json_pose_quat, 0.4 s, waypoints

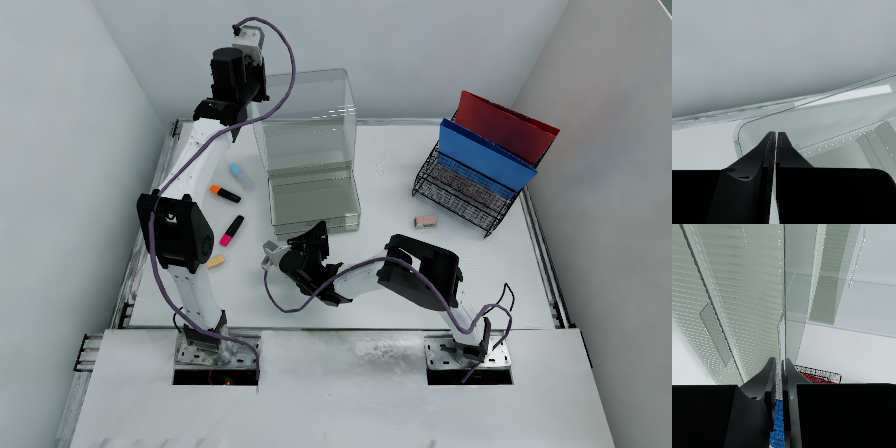R 297 60 106, 96 13 -25, 25 3 97, 4. L 579 201 339, 95 -17 -26, -18 -98 0, 0. Camera -166 17 965, 48 0 -88, 0 -100 0
{"right": {"position": [0.297, 0.060, 0.106], "rotation": [0.403, 0.520, 0.595, 0.462], "gripper": 0.004}, "left": {"position": [0.579, 0.201, 0.339], "rotation": [0.054, 0.790, -0.073, 0.607], "gripper": 0.000}}

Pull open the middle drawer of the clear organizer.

{"right": {"position": [0.293, 0.060, 0.108], "rotation": [0.398, 0.519, 0.596, 0.466], "gripper": 0.029}, "left": {"position": [0.578, 0.201, 0.350], "rotation": [0.053, 0.801, -0.074, 0.592]}}
